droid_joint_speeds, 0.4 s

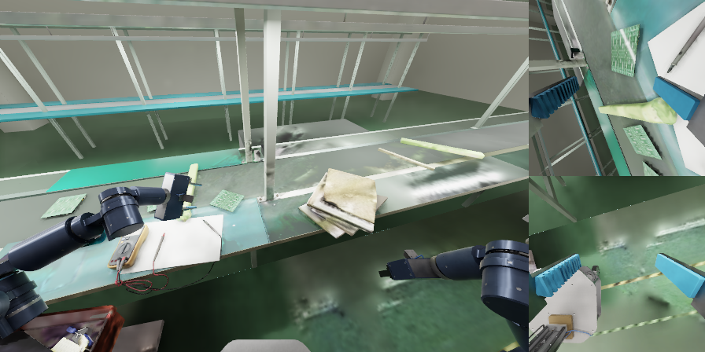R joints 121 -67 60 133 34 -127 -131, 385 -423 100, 31 1 -95, 1 -100 -1, 92. L joints -126 -59 146 -112 -17 67 47, 668 293 174, 69 -28 -66, -62 23 -75, 92. Torso joints 491. Base. Camera 149 1 675, 80 0 -61, 0 -100 0

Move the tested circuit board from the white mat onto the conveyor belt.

[0.00, 0.00, 0.00, 0.00, 0.00, 0.00, 0.00, 0.00, 0.00, 0.00, 0.00, 0.00, 0.00, 0.00, 0.00, 0.00, 0.000, 0.003, -0.002, -0.006]
